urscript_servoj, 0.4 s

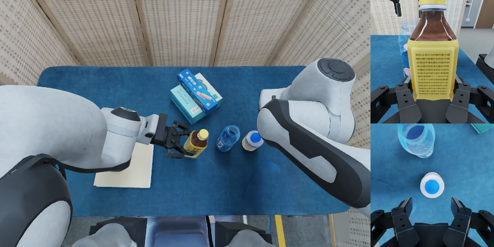R joints 10 -17 -15 -151 -6 134 -126, 408 -281 202, 0 0 -100, 99 -14 0, 62. L joints -10 11 -1 -149 -86 111 109, 354 -27 138, -12 -93 -35, -99 10 5, 56. Camera 154 5 838, 37 0 -93, 5 -100 2
servoj([0.1828, -0.2956, -0.2645, -2.6329, -0.1094, 2.3418, -2.2077]) # right
rq_move(68) # right
servoj([-0.1799, 0.1844, -0.0095, -2.5922, -1.4967, 1.9287, 1.9088]) # left
rq_move(88) # left

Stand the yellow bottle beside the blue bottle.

rq_move(67) # right
servoj([-0.1244, 0.4150, -0.0118, -2.4526, -1.5600, 1.7532, 2.0789]) # left
rq_move(206) # left
